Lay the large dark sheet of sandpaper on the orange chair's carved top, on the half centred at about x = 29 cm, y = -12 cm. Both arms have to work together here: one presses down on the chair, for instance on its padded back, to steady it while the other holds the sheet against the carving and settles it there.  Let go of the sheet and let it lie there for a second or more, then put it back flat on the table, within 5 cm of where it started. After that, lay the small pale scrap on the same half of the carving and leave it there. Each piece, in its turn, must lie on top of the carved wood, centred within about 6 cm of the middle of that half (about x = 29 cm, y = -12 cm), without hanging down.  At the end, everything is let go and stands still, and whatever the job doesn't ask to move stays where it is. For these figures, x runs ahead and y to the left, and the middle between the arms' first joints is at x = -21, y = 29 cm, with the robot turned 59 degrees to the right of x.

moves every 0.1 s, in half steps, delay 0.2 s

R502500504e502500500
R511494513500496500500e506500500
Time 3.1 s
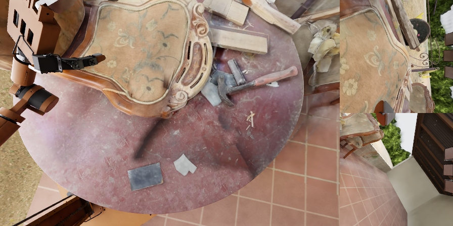C578 R537606134579538548449499586114e457602089 L447589331546583531510461592121e356591232

R521490527500490500500e510500497
R528486544500484500500e518500499
R535484558500480502500e524500497
R540480572498476502500e530500498
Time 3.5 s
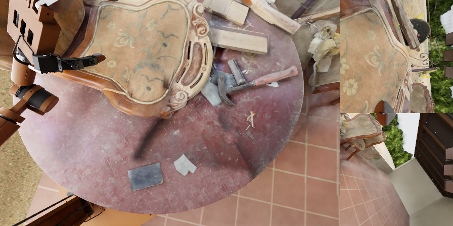C578 R539605138576539551444499583114e458603089 L447589331546583531510461592121e356591232

R541474586496470502500e534500498
R539472598496466502500e538498498
R532468608494464502500e542498500
R526464618492460502500e546496499
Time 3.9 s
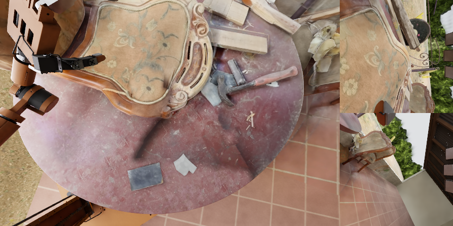C578 R547601156563542565429499570114e465603089 L447589331546583531510461592121e356591232

R517464623490458501500e548494499
R507462627488456499500e552492501
R491462630486454499500e552490499
R479464627484454499500e554488499
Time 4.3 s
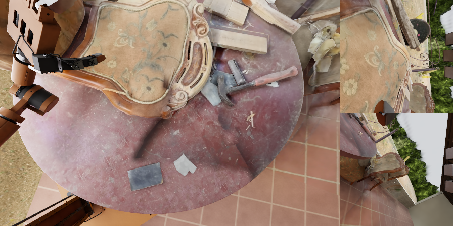C578 R551595182540548578411502545114e475602089 L447589331546583531510461592121e356591232

R465468622480452499500e556486499
R452472614478454497500e556484497
R440482605476454497500e554482499
R431490594474454495500e554480499
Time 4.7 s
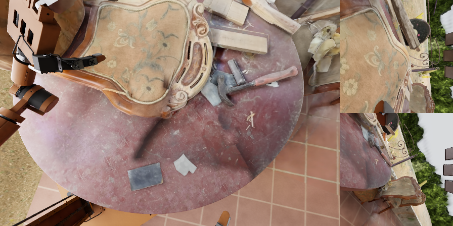C578 R544588210512559580401506510114e486599089 L447589331546583531510461592121e356591232

R423498580472456494500e552478497
R418508564470458494500e550478495
R417516550468458492500e548476495
R420522534468462490500e544476494
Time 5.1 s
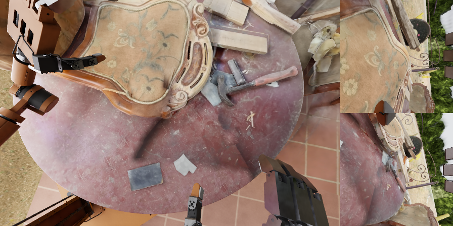C578 R528588229488574566403507475114e498595089 L447589331546583531510461592121e356591232

R423530520468466490500e542476494
R428532506468468490500e540474494
R434536496468472490500e536476494
R445538489470474490500e532476496
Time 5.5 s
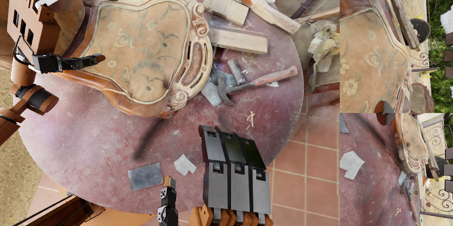C578 R510594236478588542415503447114e507590088 L447589331546583531510461592121e356591232

R453536481474478493500e528478496
R461534476474482491500e524480493
R467530476478484493500e522482495
R475526477482486493500e518484497
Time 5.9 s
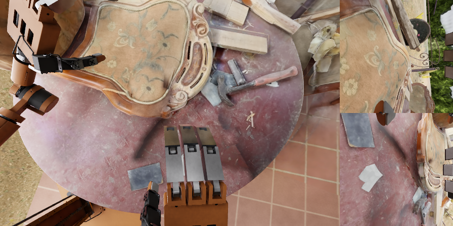C578 R497603233478596517426495432114e514585087 L447589331546583531510461592121e356591232

R483518481486490493500e514488497
R491512485490494495500e506494496
R496506492494498498500e504496498
Re502498498
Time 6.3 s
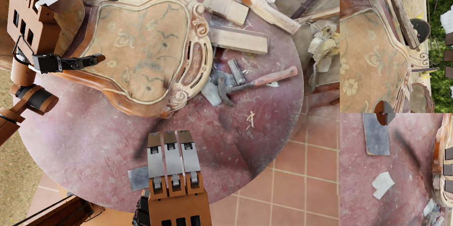C578 R491609228482598502433489427114e517582086 L447589331546583531510461592121e356591232

R498496498
R504494500
R504494502
R502496502
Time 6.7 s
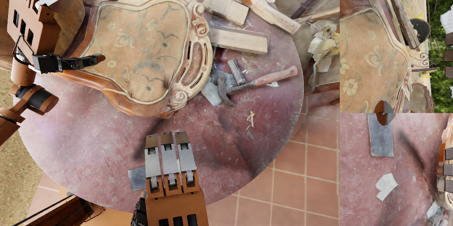C578 R491610227483598499433488426114e518582086 L447589331546583531510461592121e356591232

R504496500
R502496500
hold
hold
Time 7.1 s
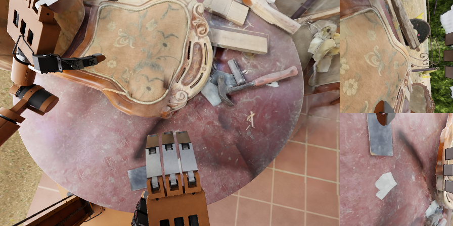C578 R491609227483599500433488427114e518582086 L447589331546583531510461592121e356591232

hold
hold
R500502500500496500500
R500506500500494500500
R496510500492494498489
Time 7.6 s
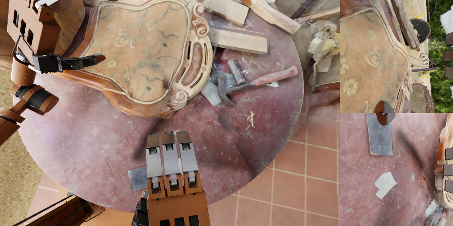C578 R491609227482598500433488426114e518581086 L447589331546583531510461592121e356591232

R494508500492494498489
R498504500e512490505
Re510492501
hold
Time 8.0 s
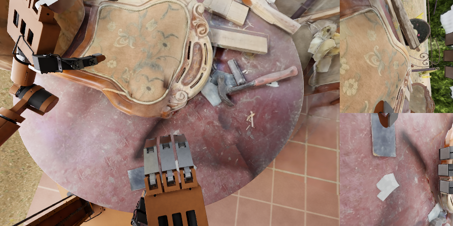C578 R491611227485599495435486425103e519581087 L447589331546583531510461592121e356591232

hold
hold
hold
hold
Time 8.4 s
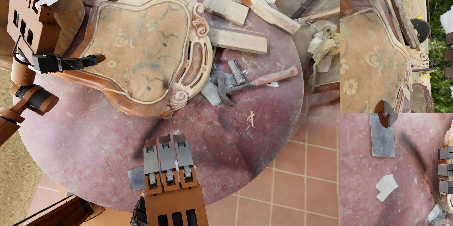C578 R490611227483599495436486425103e520580087 L447589331546583531510461592121e356591232

hold
R500502500500498500500
R500504500500494500500
R496508500494492500493
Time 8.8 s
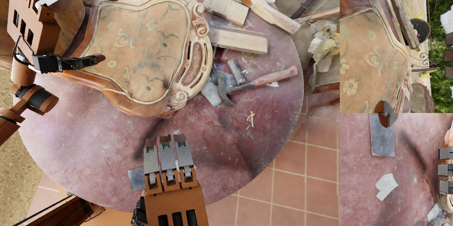C578 R490610227484599496435486425103e520580088 L447589331546583531510461592121e356591232

R496508500502488502493
R494512500504484504500e423564508
R484518497501478510493e409580517
R478512499503476510494e440548529
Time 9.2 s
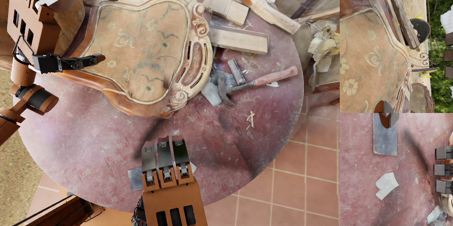C578 R491613227489599493438487422096e521579090 L447589331546583531510461592121e356591232

R480514499502482506500
R482516499502488502491
R478516499504494502492
R478516499504496502500
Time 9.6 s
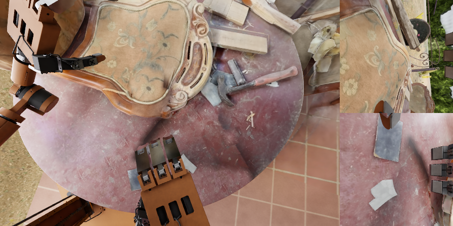C578 R488616227486599491451485414084e510589093 L447589331546583531510461592121e356591232

R484512499
R482510497504500502491
R478512495506502502490e464518490
R474512493506502504500
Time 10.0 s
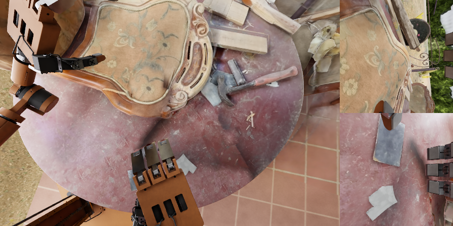C578 R484620226485599493453487413074e506591094 L447589331546583531510461592121e356591232

R474512493506502502500
R476510491506502502500
R478508493504502502500
R484506497
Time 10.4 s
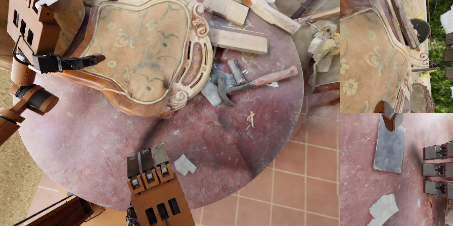C578 R480623225483599497451489413069e499595091 L447589331546583531510461592121e356591232

R488504497504502502494
R486506495504502502494
R484504493
R486504495502502500500
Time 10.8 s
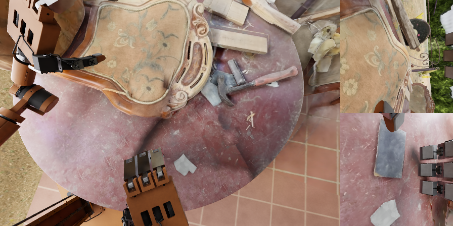C578 R477624224482598500450491414063e495596089 L447589331546583531510461592121e356591232

R488504497
R488504497504500500500
R488502497
R488500497502502502500
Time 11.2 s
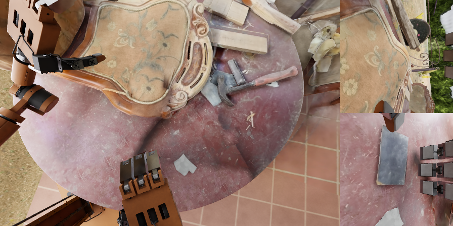C578 R473626222482598501449491414063e491597088 L447589331546583531510461592121e356591232

R492502498
R492502498
R494502498
R494500500502500500500
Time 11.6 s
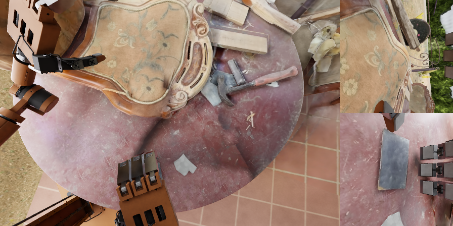C578 R471627222481598502449492414063e489598087 L447589331546583531510461592121e356591232

R494500500
R496500500
R496500500
R496498500502500500500
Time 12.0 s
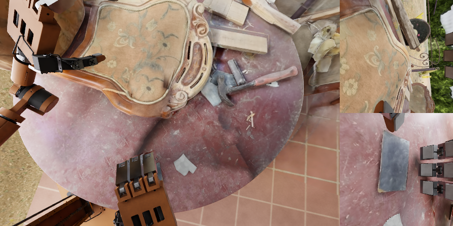C578 R470628221481598502449492415063e488598086 L447589331546583531510461592121e356591232

R496498500
R494500500502502502500
R496500498
R496500498
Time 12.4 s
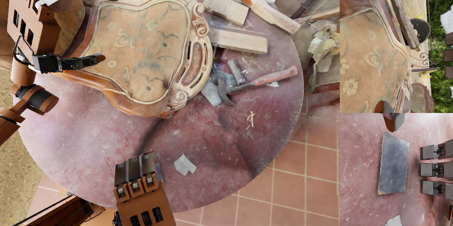C578 R469628221481598503449493415063e487599086 L447589331546583531510461592121e356591232

R496500500
R496500500
R496500500
R496500500
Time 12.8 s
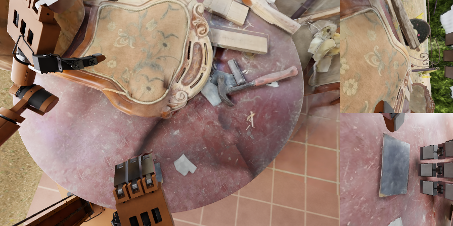C578 R469628221480598503448492415063e485599085 L447589331546583531510461592121e356591232

hold
hold
hold
hold
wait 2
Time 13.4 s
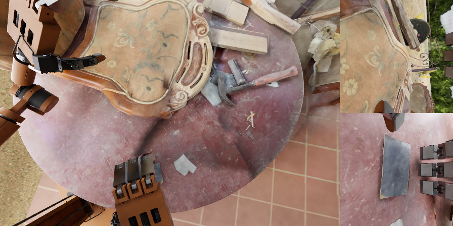C578 R468629220480598503448492415063e485599085 L447589331546583531510461592121e356591232

hold
R498502502492500496500
R498504506482500493500
R500510504478500491500
R502510506479500489500
R506514504486500491500
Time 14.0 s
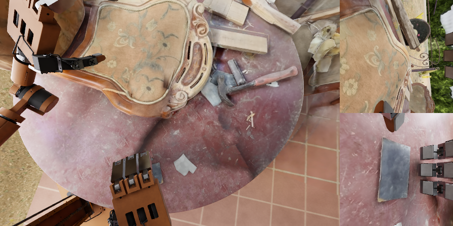C578 R467629221481598495448486416063e491597086 L447589331546583531510461592121e356591232

R506516502492500494500e495504510
R502508502e470514506
R502508500
R503504490
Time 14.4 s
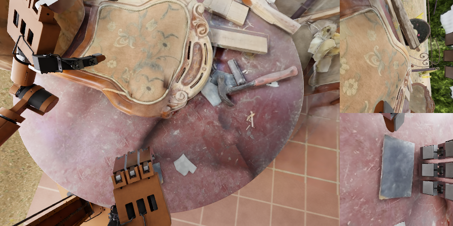C578 R468631222486598486447480417063e499594088 L447589331546583531510461592121e356591232

R505502482
R507502478e479506481
R507500476e475506481
R507500478
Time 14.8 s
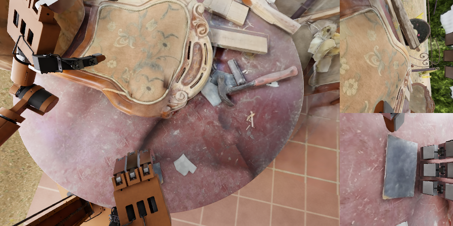C578 R468631220486598486447481417063e496595087 L447589331546583531510461592121e356591232

R507502478
R507500478
R507500478
R507502478
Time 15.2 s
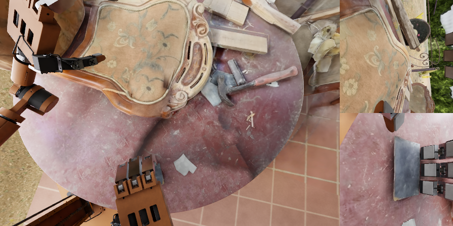C578 R470631215486598486447481417063e493596082 L447589331546583531510461592121e356591232

R505502476
R505500476
R507500478
R507502478
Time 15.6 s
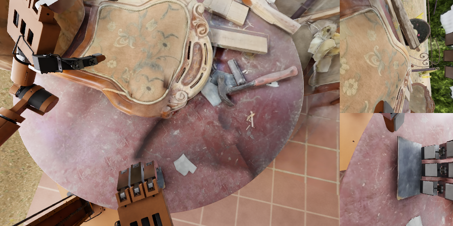C578 R471631211486598486447481417063e493595078 L447589331546583531510461592121e356591232

R507502476
R507500476
R507502478
R505502488
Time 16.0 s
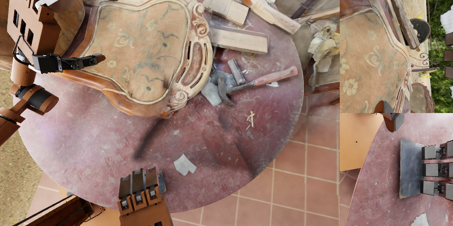C578 R473631206486598486447481417063e492594074 L447589331546583531510461592121e356591232

R505502488
R505502484
R503502486
R503502486
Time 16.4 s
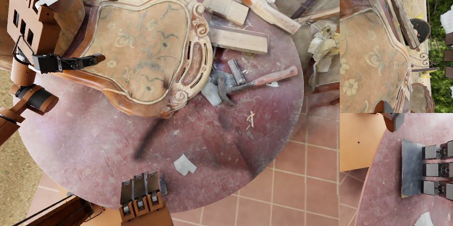C578 R474631203486598486447481417063e492593071 L447589331546583531510461592121e356591232

R505500486
R505500488
R503502490
R503502490
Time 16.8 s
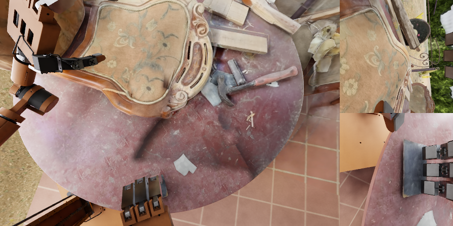C578 R475631200486598486447481417063e491592069 L447589331546583531510461592121e356591232

R503502490
R503502490
R502500492
R502500494
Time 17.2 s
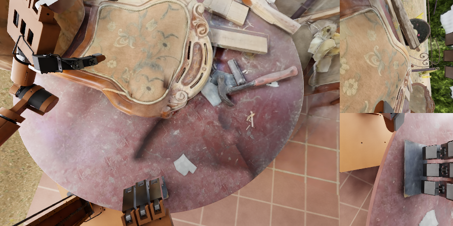C578 R475631198486598486447481417063e491591067 L447589331546583531510461592121e356591232

R502502494
R502502494
R502502496
R500502496
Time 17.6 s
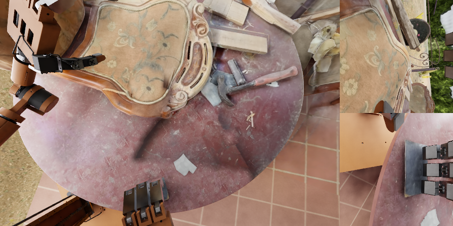C578 R476631197486598486447481417063e491591066 L447589331546583531510461592121e356591232

R500502494
R502500494
R502500494
R502502494
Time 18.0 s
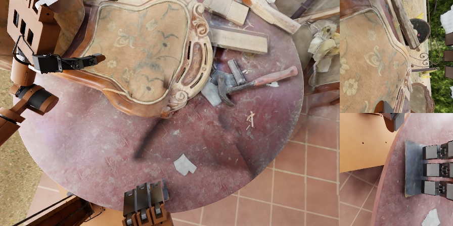C578 R476631196486598486447481417063e490591065 L447589331546583531510461592121e356591232

R502502494
R500502496
R500502496
R502500496
